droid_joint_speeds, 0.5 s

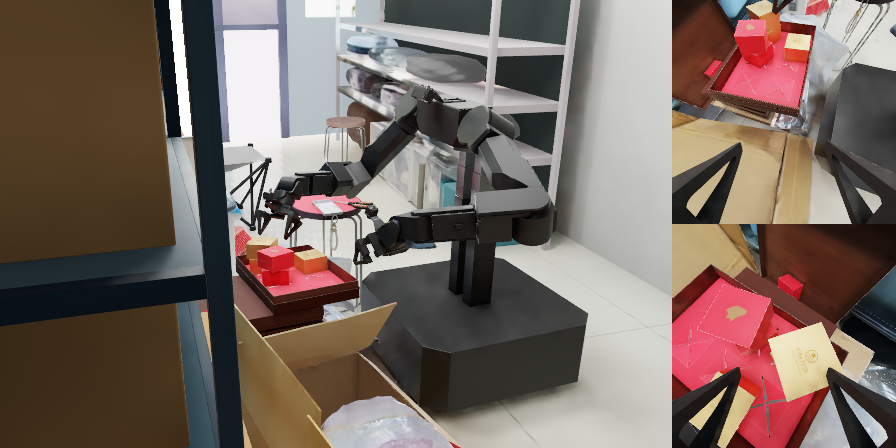R joints -34 26 34 -83 -43 12 59, 537 -138 115, 49 44 -76, 63 -78 -5, 99. L joints 30 -66 -45 101 58 -43 -35, 366 248 165, 24 -65 -72, -94 -33 -2, 99. Camera 989 1685 829, -32 -88 -34, -94 34 0

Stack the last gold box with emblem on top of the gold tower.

[0.48, -0.24, -0.05, -0.55, 0.62, -0.89, 0.06, 0.00, 0.00, 0.00, 0.00, 0.00, 0.00, 0.00, 0.00, 0.00]
